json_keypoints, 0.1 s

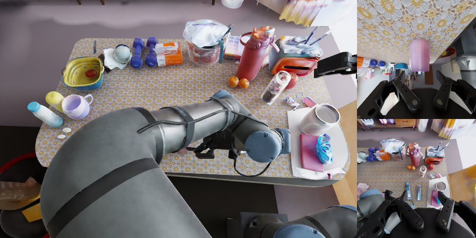R 374 -334 412, 44 1 -90, 0 -100 -1, 88. L 323 -7 107, 18 88 -44, -98 19 -1, 88. Camera 78 5 757, 44 4 -90, 5 -100 -3
{"right": {"points": [320.8, -335.0, 519.4, 373.6, -280.4, 412.0, 374.1, -388.0, 411.5]}, "left": {"points": [301.9, -112.8, 160.1, 270.1, 3.1, 106.7, 375.7, -17.5, 107.5]}}

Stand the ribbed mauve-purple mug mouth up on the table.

{"left": {"points": [294.9, -121.1, 151.8, 267.2, -2.7, 101.6, 372.1, -27.1, 101.8]}}
